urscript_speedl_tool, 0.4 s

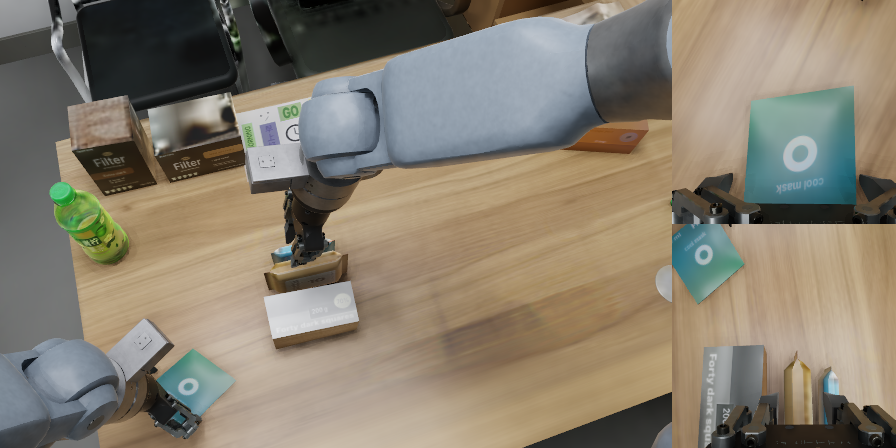R -62 765 323, -24 97 -5, -22 -1 98, 36. L -237 898 147, 12 98 13, 72 0 -69, 101. Camera 899, 0 90 43, 100 0 0

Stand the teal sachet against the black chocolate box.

speedl(in_tool([0.000, 0.000, 0.000, 0.00, 0.00, 0.00]), a=5) # right
rq_move(164) # right
speedl(in_tool([0.001, 0.000, -0.003, 0.00, 0.00, 0.00]), a=5) # left
rq_move(10) # left
